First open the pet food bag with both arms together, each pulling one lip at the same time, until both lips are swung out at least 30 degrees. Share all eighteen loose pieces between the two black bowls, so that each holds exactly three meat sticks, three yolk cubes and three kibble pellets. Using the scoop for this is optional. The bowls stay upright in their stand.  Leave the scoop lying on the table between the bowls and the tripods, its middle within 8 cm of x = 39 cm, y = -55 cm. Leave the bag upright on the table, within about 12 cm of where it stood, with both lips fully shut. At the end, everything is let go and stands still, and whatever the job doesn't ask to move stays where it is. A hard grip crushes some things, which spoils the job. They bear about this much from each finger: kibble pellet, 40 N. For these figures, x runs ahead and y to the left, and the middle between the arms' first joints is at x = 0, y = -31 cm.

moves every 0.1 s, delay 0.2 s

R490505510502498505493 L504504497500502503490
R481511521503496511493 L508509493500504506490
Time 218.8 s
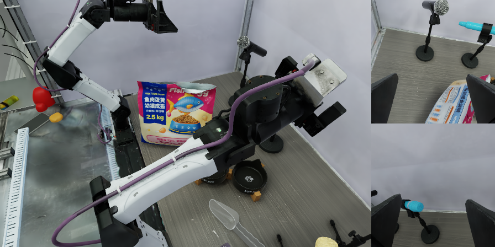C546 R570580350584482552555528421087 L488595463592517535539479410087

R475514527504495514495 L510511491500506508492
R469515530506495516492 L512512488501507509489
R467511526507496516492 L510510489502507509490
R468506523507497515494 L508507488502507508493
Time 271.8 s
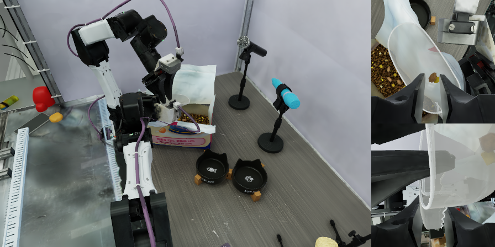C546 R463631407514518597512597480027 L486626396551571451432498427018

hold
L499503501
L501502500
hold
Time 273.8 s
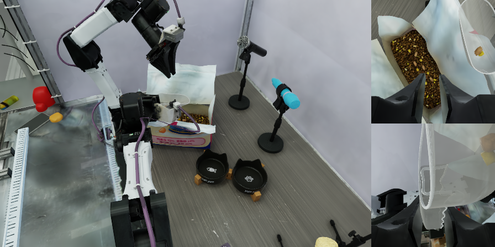C546 R463631407514518597512597480027 L489620422560567456442498418017

L489541511506508509500
L489545509507506510500
L489548508507504510500
L489549508508502509500
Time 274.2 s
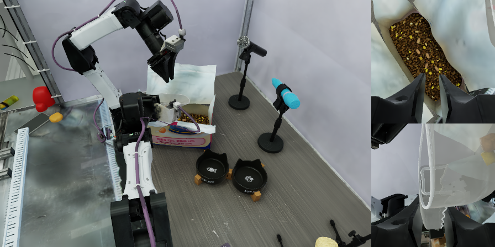C546 R463631407514518597512597480027 L487631428553573457440497420017

L491548509508501507500
L494547509509501506500
L495546507508501505500
L496546507509501505500
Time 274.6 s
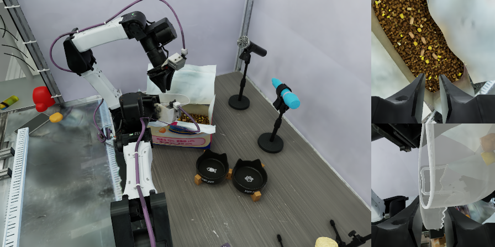C546 R463631407514518597512597480027 L482645430543582462441494420017

L497546507508501505500
L497544507508501505500
L499532506506501503500
L499528504504501502500
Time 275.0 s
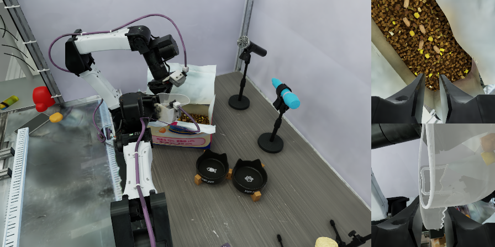C546 R463631407514518597512597480027 L480659432536588469441496419017

L500524503
L498526502502501501500
L498523501
L499519500
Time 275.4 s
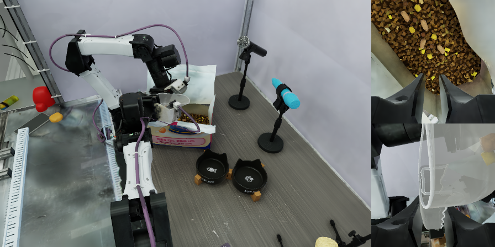C546 R463631407514518597512597480027 L480667433533590473442497419017

L499516500501501500500
L498515500
L497515500
L496516500
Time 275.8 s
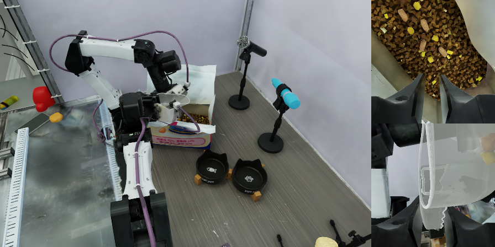C546 R463631407514518597512597480027 L480671434533591475442498419017

L495515500
L496511499
L497508499
L497507499
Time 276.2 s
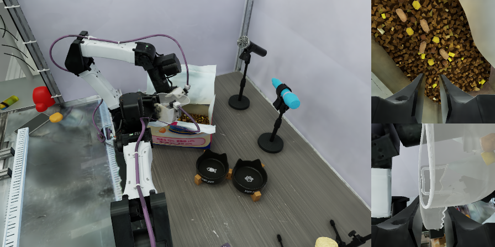C546 R463631407514518597512597480027 L480674434532591475442499419017

L496507499
L495507499
L494507499
L495506499
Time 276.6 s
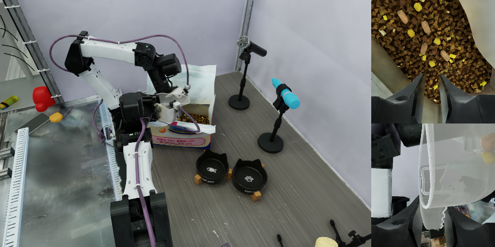C546 R463631407514518597512597480027 L480674434533591475442499419017

L497503499
hold
hold
hold
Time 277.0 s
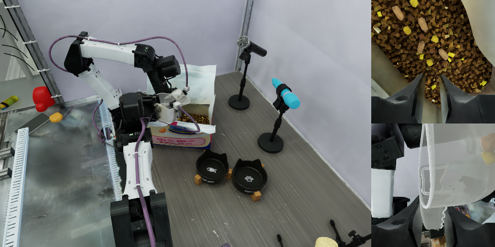C546 R463631407514518597512597480027 L479676434532591475442499419017

L504511499
L507523499
L507525499
L507520499
L508509499
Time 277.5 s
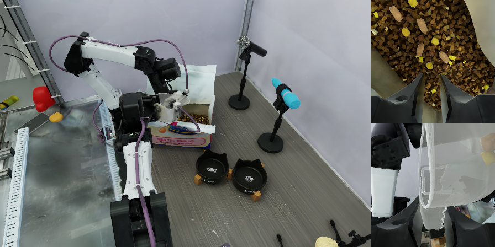C546 R463631407514518597512597480027 L479680434532592475442498419017

L507504499
L504503500
L502503500
L501503500
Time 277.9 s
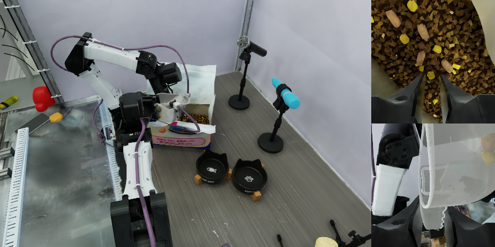C546 R463631407514518597512597480027 L480683434533591475442499419017

L501503500
L501503500
L500503500
L500502500500501502483
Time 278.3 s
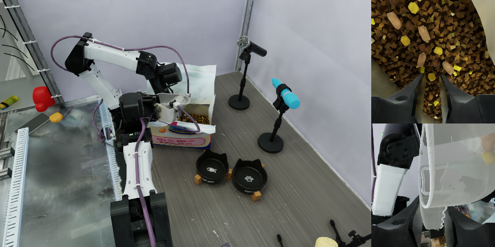C546 R463631407514518597512597480027 L480684434533591475442499419017

L500501500500501501483
L500500500500500501490
L500501500500500501494
L500495500500500501494
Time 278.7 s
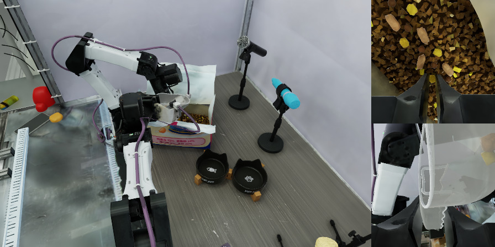C546 R463631407514518597512597480027 L481684433532591474441498420007

L500488500500500501494
L500474500
L499461500
L499464500
L497477500
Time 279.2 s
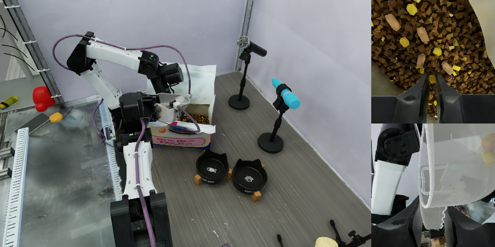C546 R463631407514518597512597480027 L481682433531592474440498420007

L492492501
L493496501
L496495501
L498494500
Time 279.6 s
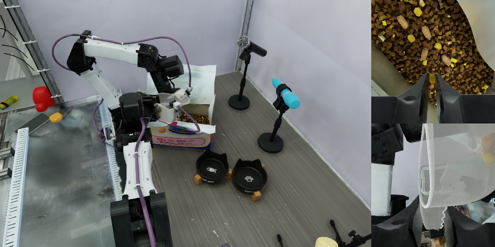C546 R463631407514518597512597480027 L481676433531591474440498420007

L499494500
L500494500
L501495500
L501497500
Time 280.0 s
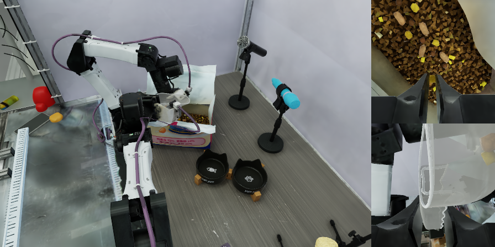C546 R463631407514518597512597480027 L480676433530592474440497420007

L501498500
hold
hold
hold
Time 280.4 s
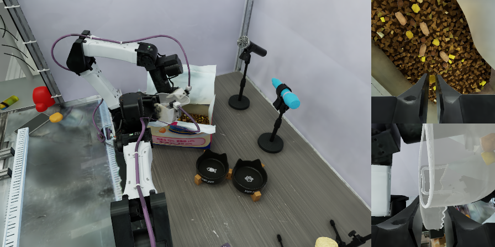C546 R463631407514518597512597480027 L480675433531592474440498420007

hold
L503478498497500496494
L506456495494501492494
L508436493491502489494
L506431491489502489494
L501435490489503491494
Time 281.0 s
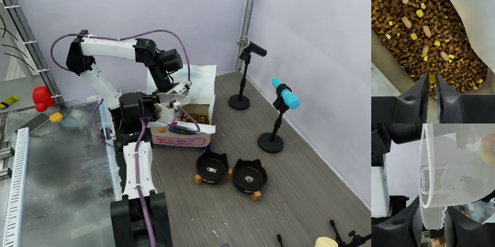C546 R463631407514518597512597480027 L483667433537589472440499420007

L499440489489505493494
L499442486488505493494
L501443485488505493494
L501445476488506493494
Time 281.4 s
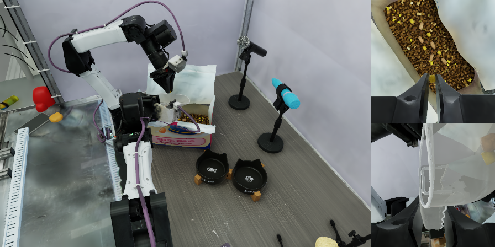C546 R463631407514518597512597480027 L486643431551578463440502420007

L502446468487505493494
L501462459490504498494
L500476453494503503494
L500488455497500506494
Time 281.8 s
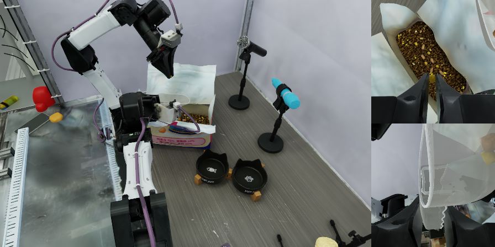C546 R463631407514518597512597480027 L488623425558567454436503423007

L503497459500496506494
L505502462501493505494
L506503462502492504494
L510512469501491502494
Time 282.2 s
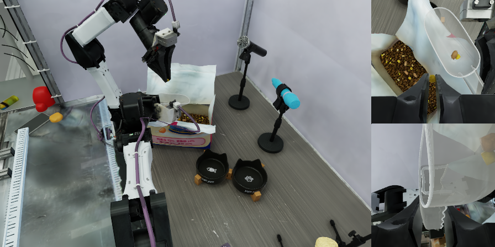C546 R463631407514518597512597480027 L485617409552566446429499430007

L514519477501491500494
L514525485500491499494
L513523488500493498494
L512512490499494496494
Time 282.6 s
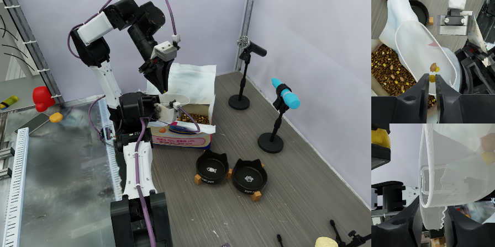C546 R463631407514518597512597480027 L484621399549570448430497429007

L511505493498495495494
L511503495498496495494
L509503497498496497494
L508503497499497497494
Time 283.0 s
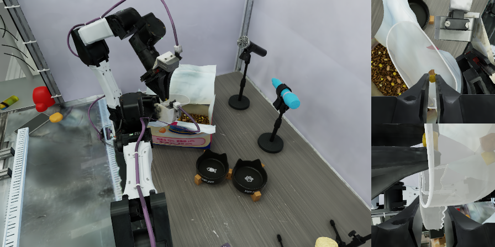C546 R463631407514518597512597480027 L485626397550571450432497427007

L508502497499497498514
L508503497500497498511
L508492497500497498510
L508481497500497498500
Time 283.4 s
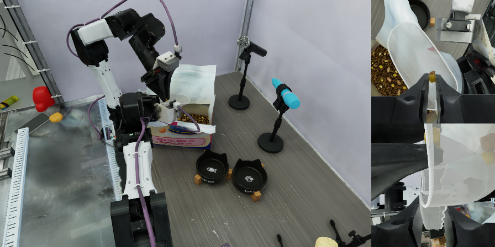C546 R463631407514518597512597480027 L485626397551570450432497427013

L507481497
L504489499
L500502501
L500506501502499502500
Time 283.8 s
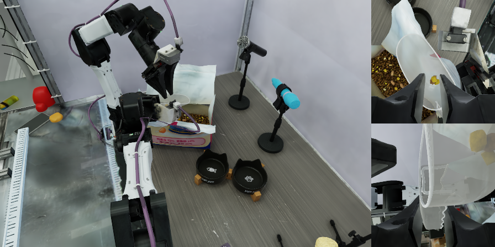C546 R463631407514518597512597480027 L487621396554567449433498426018

L501504500
L501504500
L501504500
L501503500
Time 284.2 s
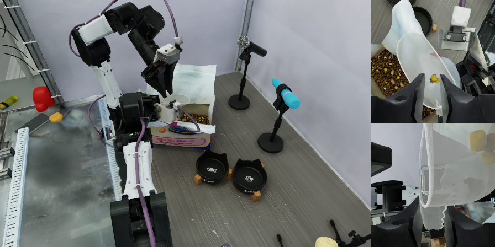C546 R463631407514518597512597480027 L487621396554568450433498426018

L501503500
L501503500
L501502499
hold
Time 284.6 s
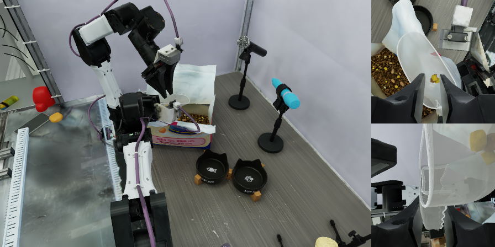C546 R463631407514518597512597480027 L487621396554568451434499425018

hold
L501495514500498501500
L501489528500496501500
L501486535500495501500
L500487541499496500500
L496493541499498500500
L494499545499499501500
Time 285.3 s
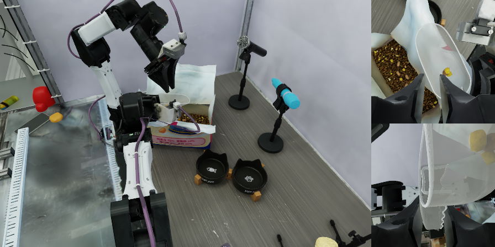C546 R463631407514518597512597480027 L489620404557570456440498420018

L492498531
L489508525499502501500
L489519522500501503500
L490525524500499503500
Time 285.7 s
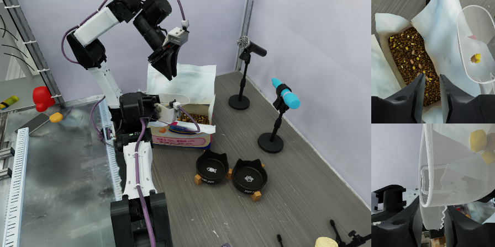C546 R463631407514518597512597480027 L490619418560570461448497415018

L492529523502495505500
L492531515503493507500
L496523508503495505500
L499527507504492506500
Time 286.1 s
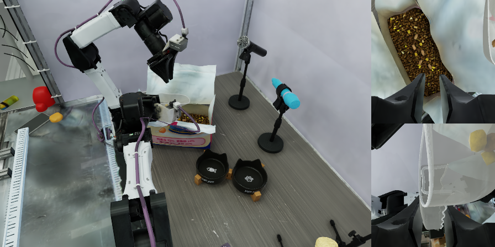C546 R463631407514518597512597480027 L486629425555576465453494412018

L499530505504490506500
L497534504504489507500
L497537504505487507500
L498537505505486506500
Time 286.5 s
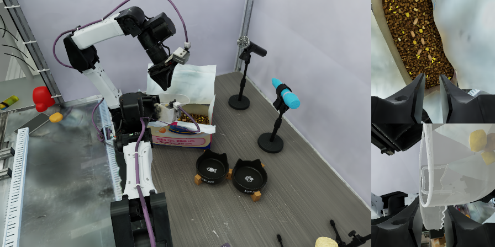C546 R463631407514518597512597480027 L484640427548583473460493409018

L498538504505486506500
L498539504505486506500
L499539504505485506500
L500537503505486505500
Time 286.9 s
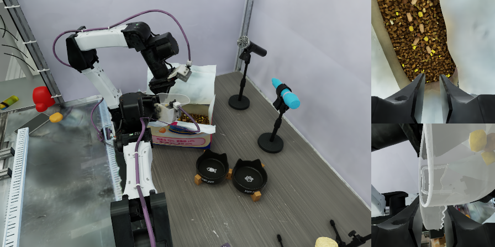C546 R463631407514518597512597480027 L481653428540590482470494405018

L502525503503489503500
L504521502502491501500
L505519502501493500500
L503521501501495500500
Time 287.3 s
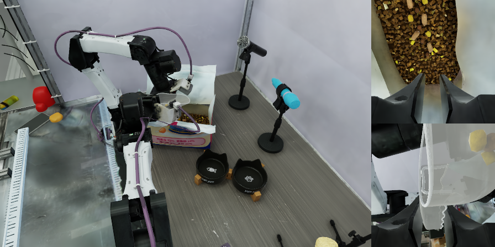C546 R463631407514518597512597480027 L479665428533594491481498402018

L502518501501497500500
L503514500501497499500
L503511500
L503510500
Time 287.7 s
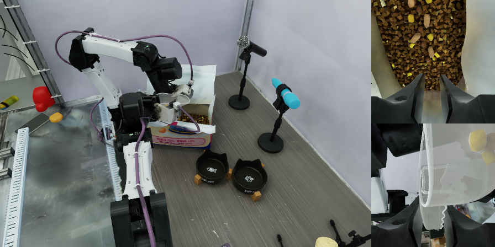C546 R463631407514518597512597480027 L478671429532595494486498401018

L503509500500498499500
L502509501501498500500
L502509501
L501507501
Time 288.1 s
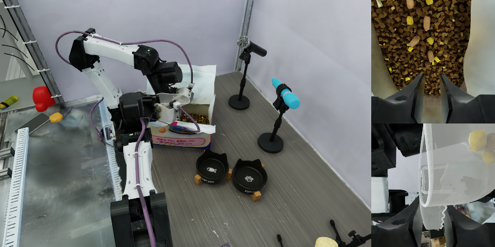C546 R463631407514518597512597480027 L478674428532595495488499401018

L501505501
L501502501
hold
hold
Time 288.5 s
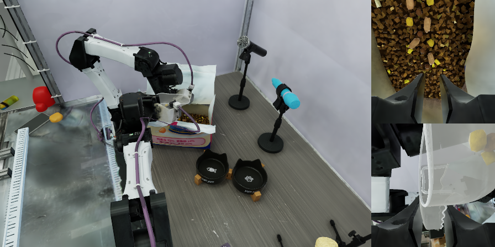C546 R463631407514518597512597480027 L479676428531595496489499401018

hold
hold
hold
hold
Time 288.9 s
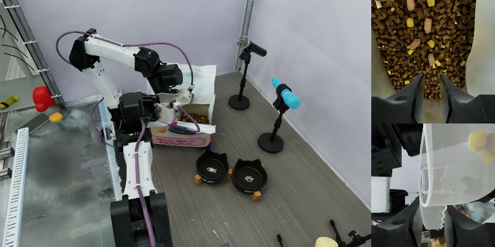C546 R463631407514518597512597480027 L479676429532595496489500401018

hold
L504510500
L508521500
L507523500
L507519500
L507509500
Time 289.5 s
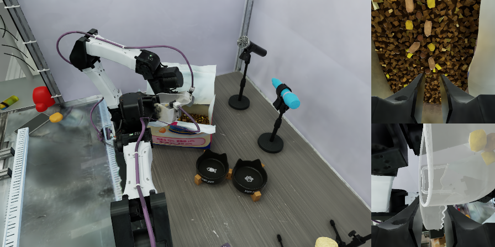C546 R463631407514518597512597480027 L479680429530595497489500401018

L507504500499500497500
L505502500
L504502501
L502501501
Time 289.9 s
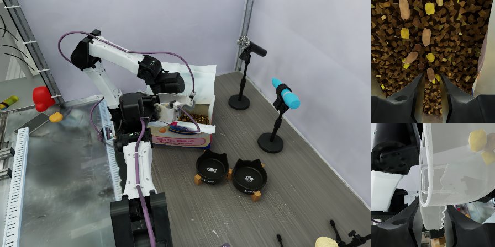C546 R463631407514518597512597480027 L480684428531595496489500401018

L502501501
L501501501
hold
L500501501500501500482
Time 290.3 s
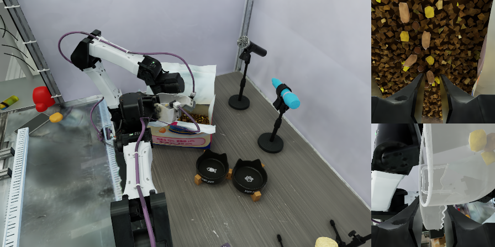C546 R463631407514518597512597480027 L480684428532595496489500401018

L500500501500501500482
L500500501500500500490
L500500501500500500494
L500495500500501500494
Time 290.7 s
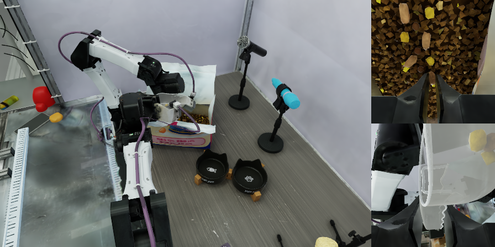C546 R463631407514518597512597480027 L480684428532595496489500401007

L500489500500501500494
L500475500
L500461500
L501464500
L498478500
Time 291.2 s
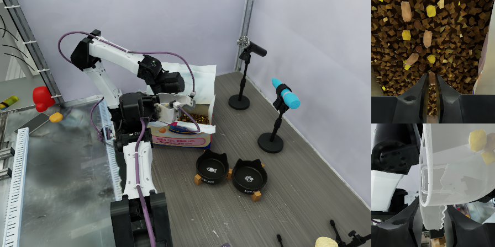C546 R463631407514518597512597480027 L481682428532595496489500401007

L493493502500501504494
L493496501500501504494
L496496500
L497495499
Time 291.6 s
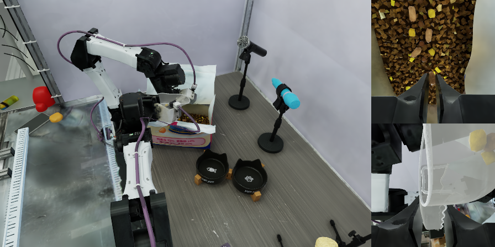C546 R463631407514518597512597480027 L482676429533594496489500401007

L499494499
L500495499
L500497499
hold
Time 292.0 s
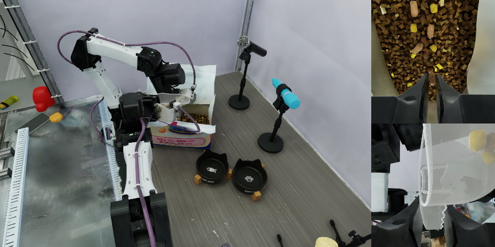C546 R463631407514518597512597480027 L481675429531595497489500401007

hold
hold
hold
hold
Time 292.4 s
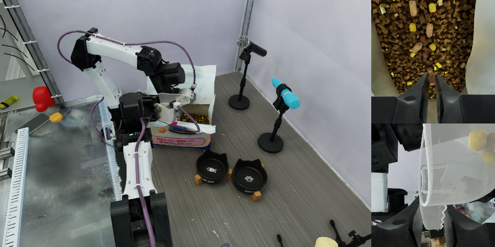C546 R463631407514518597512597480027 L481675429531595496488500401007

L504477499498504494494
L506454498496509489494
L509433497494514484494
L507425497493517482494
L502428498493519484494
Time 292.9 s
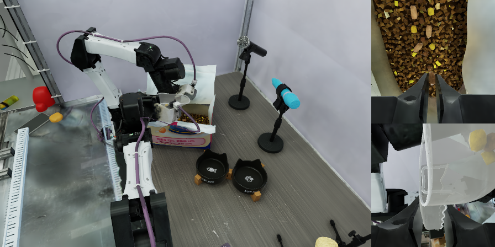C546 R463631407514518597512597480027 L483668428536593493484498401007

L500433497494520487494
L500437493494521487494
L500439489493522487494
L500447481493523487494
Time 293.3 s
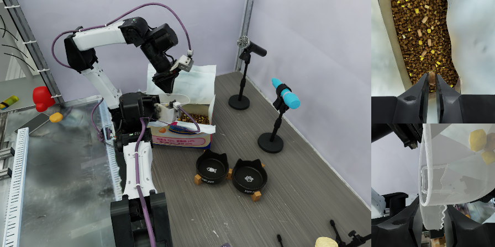C546 R463631407514518597512597480027 L487643429553582480470496405007

L499453476493523488494
L498464465495520492494
L498473458497516495494
L498480452498514498494
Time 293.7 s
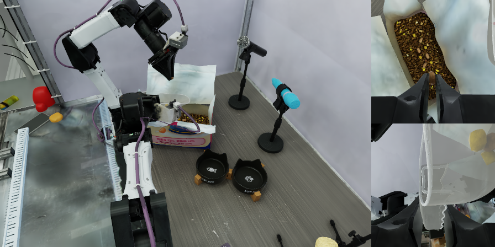C546 R463631407514518597512597480027 L488625426560572465453497412007

L497488452499510500494
L499494456500504500494
L499498456500502500494
L502499470
